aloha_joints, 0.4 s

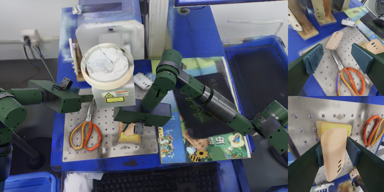R joints 155 -96 -139 -80 59 105 -107, 398 55 40, 1 33 -94, 8 94 33, 36. L joints -111 -83 112 -126 -35 100 -9, 510 202 91, 40 -56 -72, -62 -75 24, 59. Camera 60 47 839, 49 -5 -87, -10 -99 0
[-1.943, -1.456, 1.946, -2.200, -0.615, 1.738, -0.151, 0.69, 2.700, -1.678, -2.435, -1.394, 1.034, 1.827, -1.875, 0.41]

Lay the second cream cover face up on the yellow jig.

[-1.943, -1.456, 1.946, -2.200, -0.615, 1.738, -0.151, 0.69, 2.665, -1.710, -2.372, -1.367, 0.972, 1.872, -1.927, 0.56]
